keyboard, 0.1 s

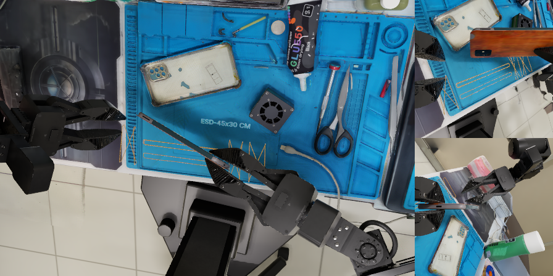R -106 589 -234, -88 36 31, 45 39 81, 8. L -287 642 -205, 54 82 -20, -38 3 -92, 26. Camera 702, -18 93 -32, 98 19 0

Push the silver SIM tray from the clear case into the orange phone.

R> a1 f2 s8 k6 e2 j2 x8 L> d15 w19 i1 e5 j2
